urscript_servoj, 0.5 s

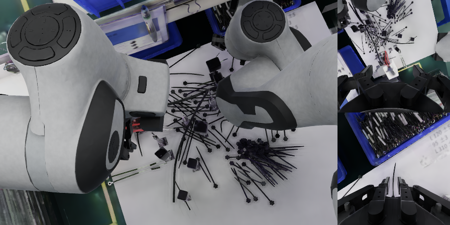R joints 23 34 3 -121 -11 172 2, 567 66 36, 26 14 -95, -15 -97 -18, 18. L joints -1 -41 0 -154 0 113 46, 330 229 312, 0 1 -100, -100 4 0, 85. Camera 174 49 955, 25 18 -95, 5 -98 -17
servoj([0.4025, 0.5909, 0.0601, -2.1095, -0.1899, 2.9962, 0.0299]) # right
rq_move(201) # right
servoj([-0.0190, -0.7140, -0.0061, -2.6821, 0.0078, 1.9725, 0.7986]) # left
rq_move(0) # left

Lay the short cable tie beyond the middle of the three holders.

servoj([0.1881, 0.5006, 0.0794, -2.2339, -0.2256, 3.0335, -0.1393]) # right
